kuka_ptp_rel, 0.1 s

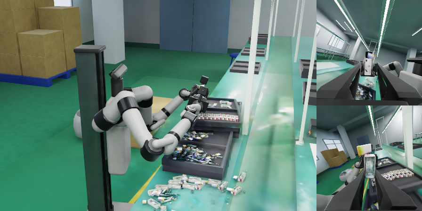R joints -43 33 -49 -123 73 11 -16, 437 175 291, 10 98 15, 96 -6 -28, 23. L joints -1 23 44 -118 76 64 -77, 445 250 314, 13 -82 55, -95 6 32, 38. Torso joints 360. Base. Camera 433 -1568 875, -12 93 -34, 99 13 0

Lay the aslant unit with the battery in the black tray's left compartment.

R: PTP_REL {A1 0.08, A2 -0.60, A3 -0.28, A4 0.09, A5 0.00, A6 -0.41, A7 0.55}
R: GRIP(12.0)
L: GRIP(38.9)
